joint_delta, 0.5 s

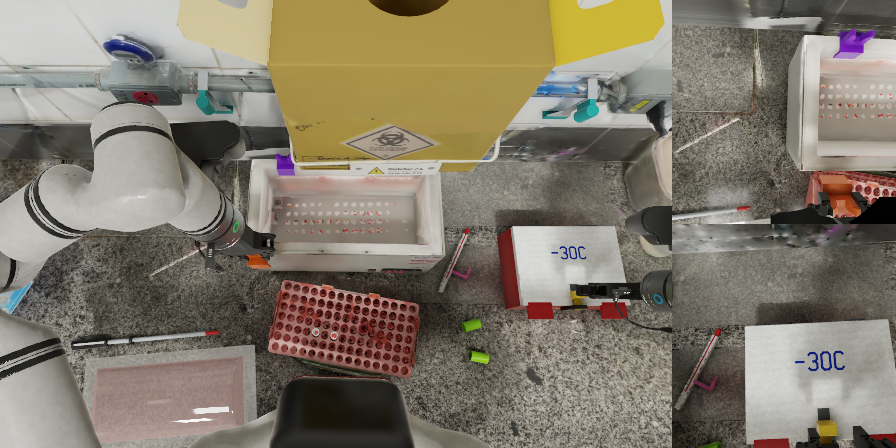R joints 5 54 -71 -104 -95 -106 194, 249 -427 144, 15 1 -99, 1 -100 0, 37. L joints -78 -65 108 92 76 111 -252, 288 128 227, 0 -10 -100, 2 -99 10, 26. Camera 149 5 845, 29 0 -96, 1 -100 0

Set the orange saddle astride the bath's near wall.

R500500500500500500500499 L456481552433507467540474
